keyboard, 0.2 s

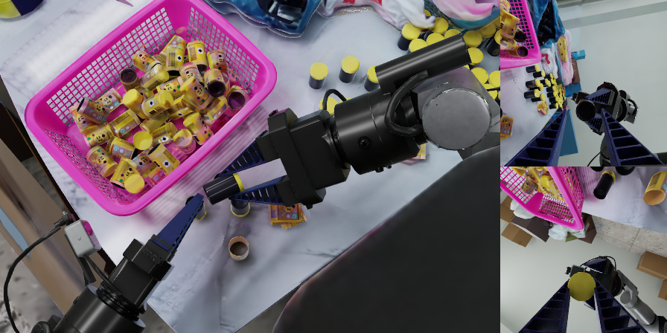R -24 683 215, -85 51 -13, 40 48 -78, 30. L -70 686 191, 54 -9 83, 8 -98 -16, 47. Camera 899, 0 94 33, 100 0 0

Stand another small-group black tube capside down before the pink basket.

R> w1 x12 L> d9 r1 w5
